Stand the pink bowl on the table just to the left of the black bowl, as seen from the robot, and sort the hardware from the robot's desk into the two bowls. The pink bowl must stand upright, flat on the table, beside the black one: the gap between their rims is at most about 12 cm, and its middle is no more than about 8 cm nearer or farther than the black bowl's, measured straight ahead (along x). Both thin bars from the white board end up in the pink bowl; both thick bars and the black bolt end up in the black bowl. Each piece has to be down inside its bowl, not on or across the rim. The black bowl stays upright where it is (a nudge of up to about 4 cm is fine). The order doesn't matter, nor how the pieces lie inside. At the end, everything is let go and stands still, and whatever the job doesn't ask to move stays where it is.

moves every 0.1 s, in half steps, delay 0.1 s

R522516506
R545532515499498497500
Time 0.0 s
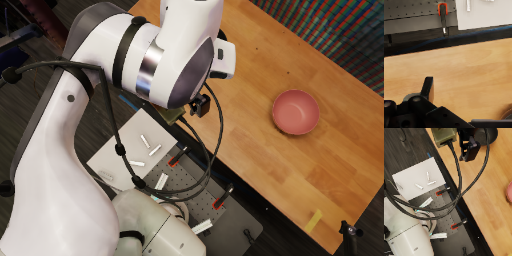C578 R493662301492599488436504577083e452596199

R567550521500498496500
R582560523499496495500
R586560523499496495500
R586560523499496495500
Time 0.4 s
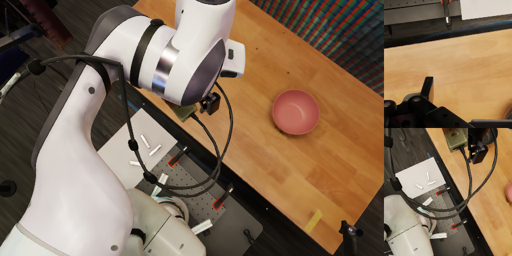C578 R500668304494599488436505577083e454594203

R586558523499494495500
R585556522499494495500
R585556522499494495500
R585556522500494493500
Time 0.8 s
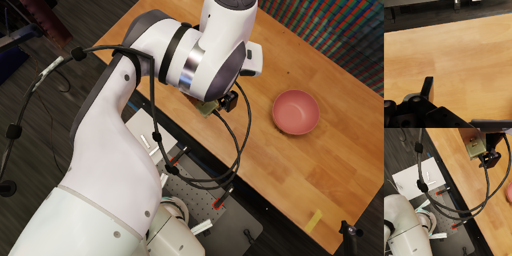C578 R512677307496599488435507576083e459591210

R585556522500494493500
R585556522497494494500
R585556522497494494500
R584554524499494495500
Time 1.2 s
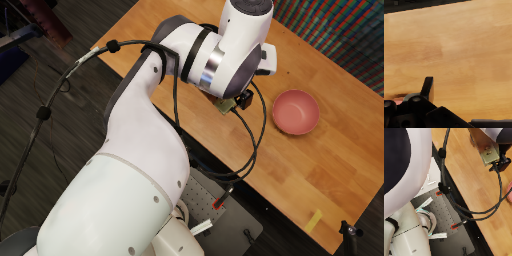C578 R523685311500599487435510575083e465589218

R586552527499494495500
R588550528499494495500
R588548531499494495500
R589550534499494495500
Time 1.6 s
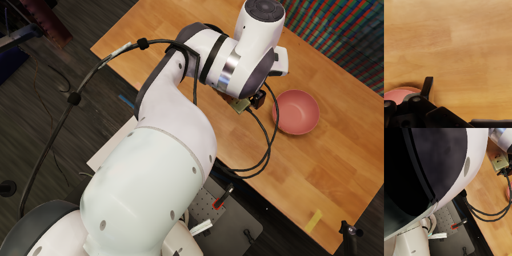C578 R534694313503599487434512574083e472588225

R589552534499494495500
R589552534499494495500
R589552534499494495500
R591552535499496495500
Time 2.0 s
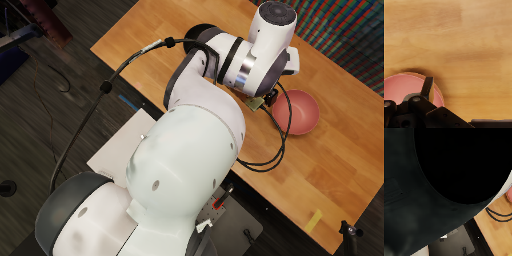C578 R545703317506599486433514573083e481588233

R589552534499496495500
R591552535499496495500
R591554535499498495500
R591554535499498495500
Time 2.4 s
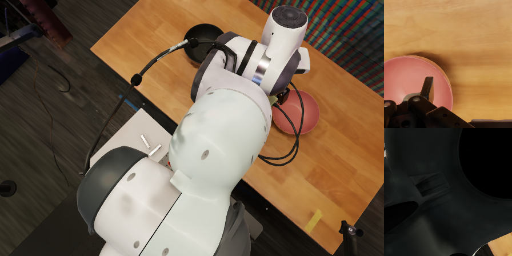C578 R556711320509599486432516571083e491591241

R591554535499498495500
R585550534499498495500
R569538529
R559530526
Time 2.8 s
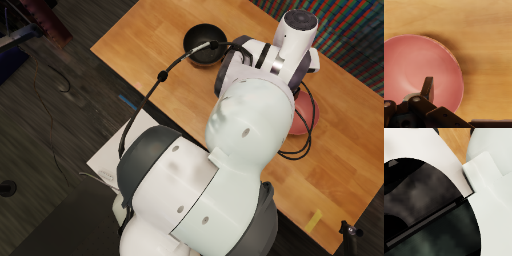C578 R567719324511598485431518570083e501595247

R553524524499500495500
R551520521500500493500
R547518519500500493500
R540516514
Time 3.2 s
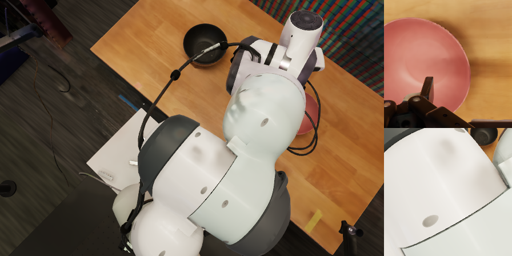C578 R573723326512598485431519569083e506598251

R532510512
R528506512
R528506512
R529506510
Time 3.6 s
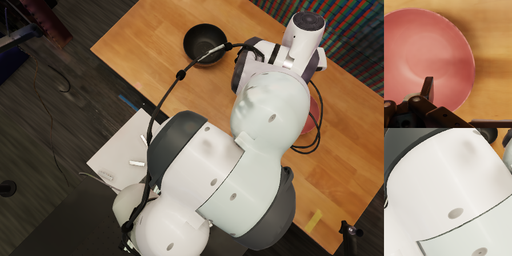C578 R576726327512598485431519569083e509600253

R532508509
R530508508
R525504508
R521502508
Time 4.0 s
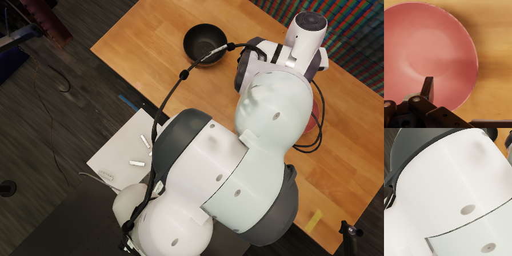C578 R578727328513598485431520569083e510601254

R518498506
R516498505
R516496505
R516496505
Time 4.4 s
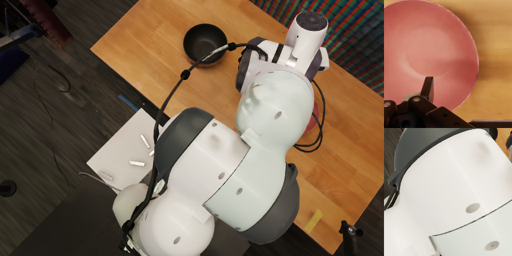C578 R578727328513598485431520569083e511601254

R514498504
R508500502
R504502500
hold
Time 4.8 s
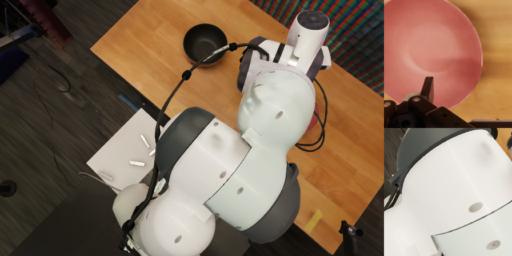C578 R580727329514598485431521569083e511602255

hold
hold
hold
R496524507501500498460
R494552515501500498460
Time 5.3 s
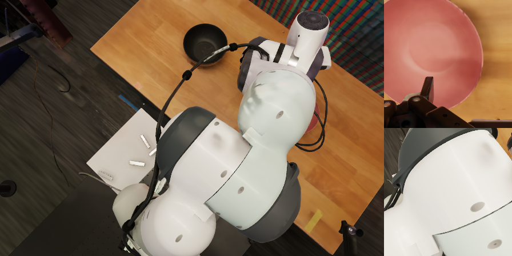C578 R580727329514598485431521570081e512603255

R494576515500500500460
R493592512499500502470
R499582506499500502480
R505566503498500499490
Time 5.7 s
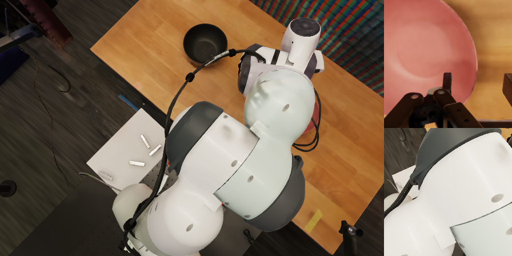C578 R579739330514598485431520570041e515606258

R506544501
R506528501
R502512504
R501504503
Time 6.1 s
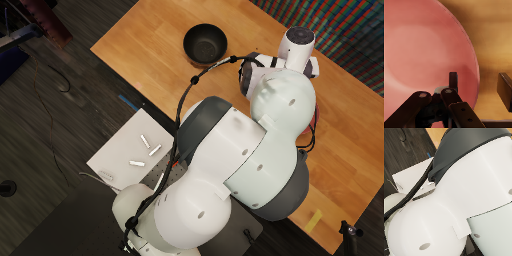C578 R580745330514598485431521570040e518609261

hold
hold
R499498502500500500460
R499498502500500500460
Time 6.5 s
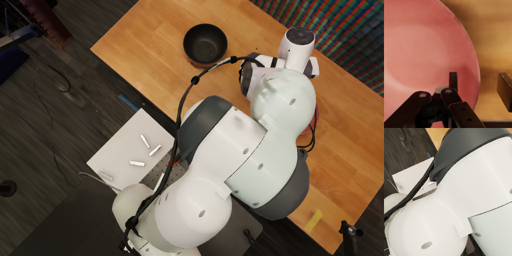C578 R581745330514598485431521570038e518610261

R497498501500500500464
R497500501500500500474
R497500501500500500483
R497500501500500500493
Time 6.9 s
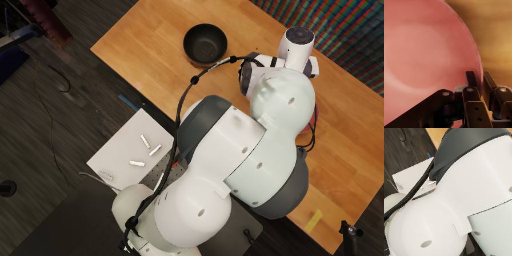C578 R581745330515598485431521570003e518610262

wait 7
R498492499
R498482499
R498466499
R498448499
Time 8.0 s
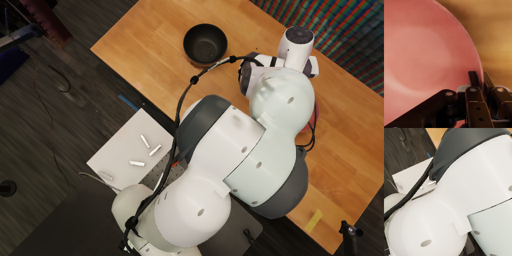C578 R581745331515598485431521569003e518609261

R497432498
R494422494
R492436490
R491454488497498505498
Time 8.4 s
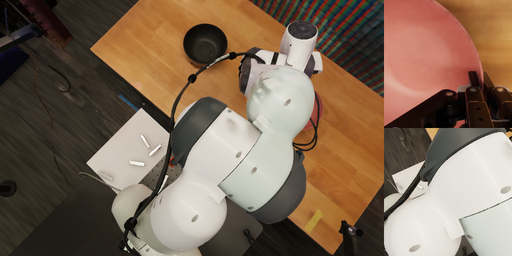C578 R582737332517598486432521570003e516607260

R490474485497498505498
R490486485497498505498
R491490483495498504498
R491490483495498504498
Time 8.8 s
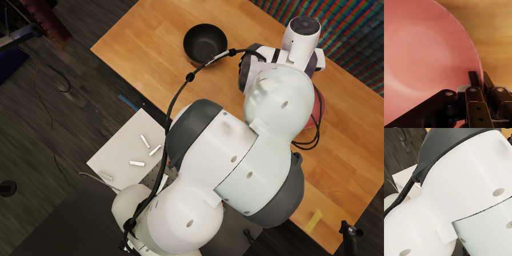C578 R581735332517598487432521570003e514606259

R492490486497498505498
R493490491
R497492494
R499496495
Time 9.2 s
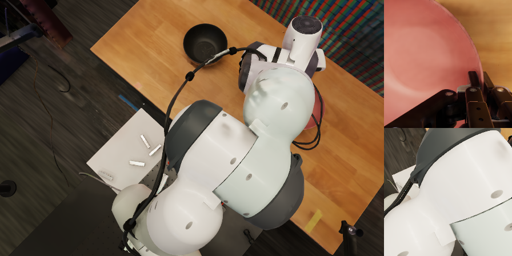C578 R581734331515598485431521569003e514605258

hold
hold
hold
hold
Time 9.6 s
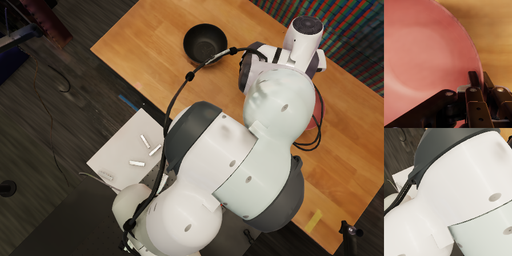C578 R580734330514598485431521569003e514605258

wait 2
R486490512501492498498
R468482523501484498498
R447470534501474498498
R433462539501468498498
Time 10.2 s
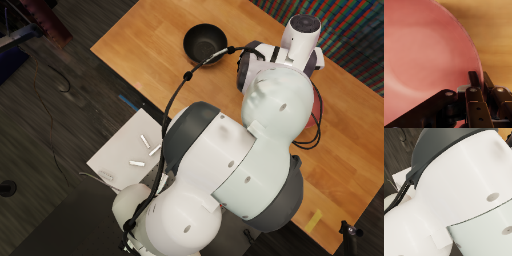C578 R578733332514598486428520566003e513604257

R427458541499466497498
R426460540499464497498
R424464539498462496498
R424472539498462496498
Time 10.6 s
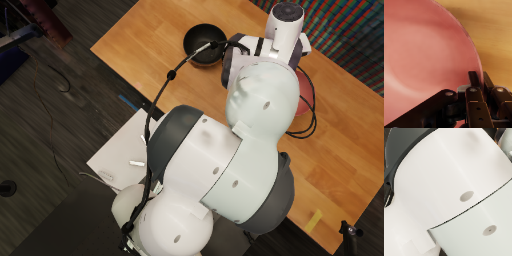C578 R566727339516598490418519553003e508601256

R424476539498462496498
R425482541498460496498
R426486542498460496498
R427492545498460496498
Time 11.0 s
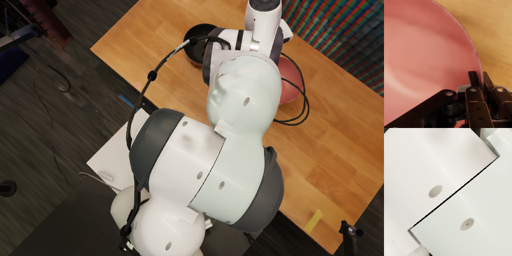C578 R554724346517598493409519537003e503599256

R429496546500460496498
R429498549500458496498
R429498549501458494498
R429498553503458495498
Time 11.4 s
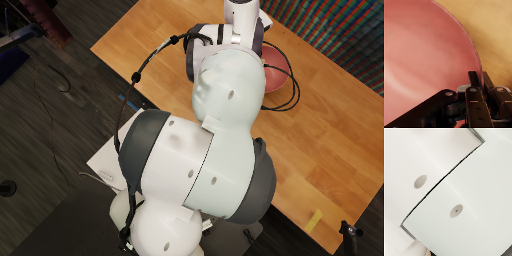C578 R539723353518598495403518515003e500599257

R430498556504458493498
R429500558503458495498
R430502559505458496498
R428504562505458496498
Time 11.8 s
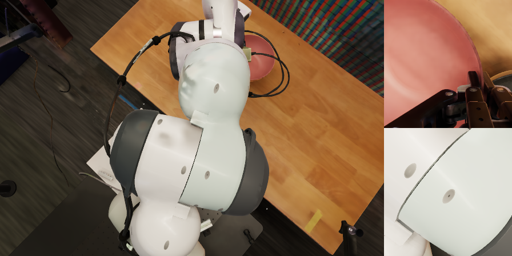C578 R528723358519598498402519498003e498598258

R429506565505458496498
R427508568505458496498
R427508573505458499498
R428508576505458499498
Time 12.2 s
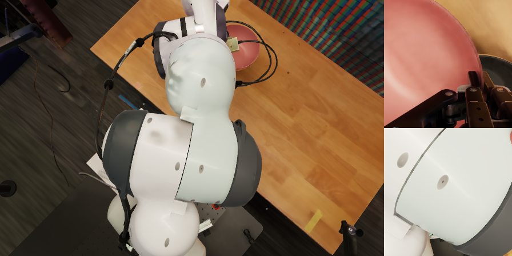C578 R516722364520598502405520478003e496599260

R429508581505458499498
R428508583505458499498
R427508585505460499498
R425508584504460500498
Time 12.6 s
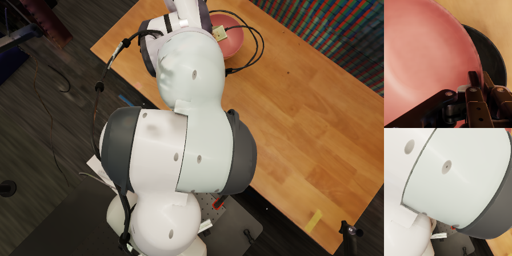C578 R502722371518598507412520456003e494600263

R424508585504460500498
R424510585504458500498
R425510584504458500498
R423510583503460499498
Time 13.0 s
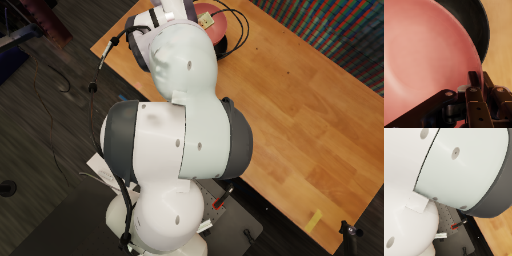C578 R491722378516598511421519442003e494603267

R423510583503460499498
R422512582504460498498
R423516580502460497498
R424526578501462498498
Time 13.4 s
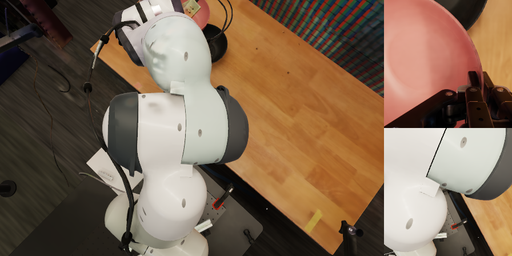C578 R479722386513598515435520427003e493606272

R425536576501462498498
R434554573501466498498
R443568569501470498498
R462558557501480498498
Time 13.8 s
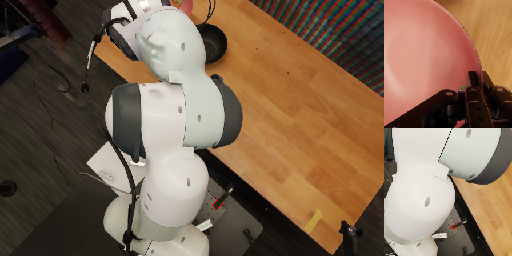C578 R466727393510598517452520415003e493612279

R477562551501486498498
R488562544504492498498
R492562542504494498498
R494550538505496499498
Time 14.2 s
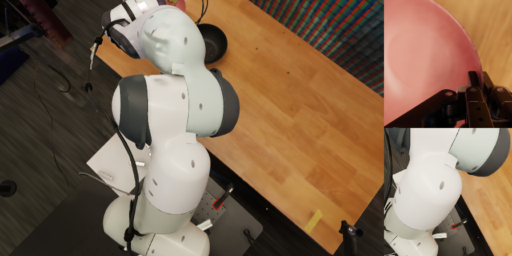C578 R463733395508598516456518412003e493617283

R494544538505496499498
R497540537506496497498
R498538536506498497498
R496538535508498498498
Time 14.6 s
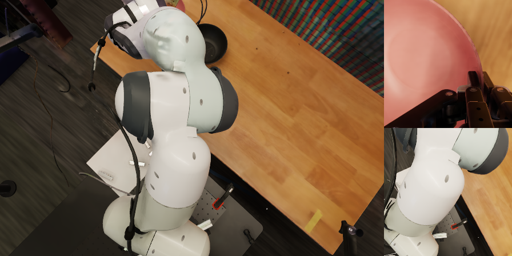C578 R463739395508598515458518411003e493620286

R497536533507498500498
R497536533507500500498
R498534531508500498498
R498530531508500498498
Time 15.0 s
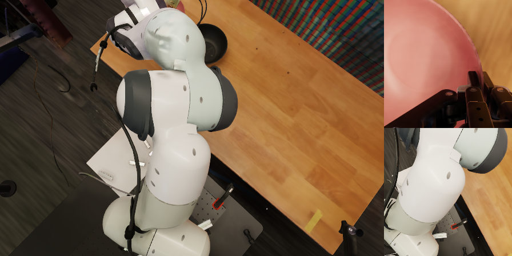C578 R462741396508598516458517411003e493622287

R496528530506500497498
R496522530506500497498
R496518530506500497498
R498518531506502497498
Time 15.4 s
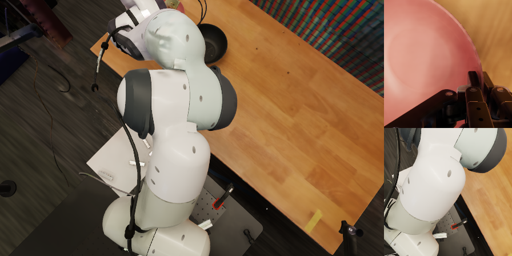C578 R462743396508598516459518411003e493623288

R499516530506502497498
R500516528506502497498
R497516524505502499498
R497512517504502500534
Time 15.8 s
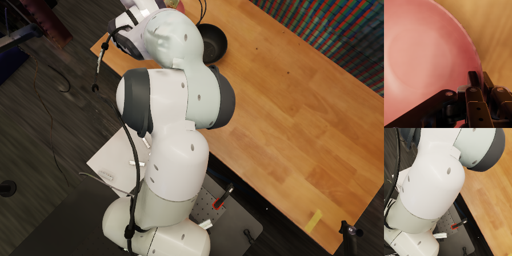C578 R462744398509598517459519411003e492624289

R498506511502502501534
R500502504502500501531
R502498501500500500521
R502498497500500500512
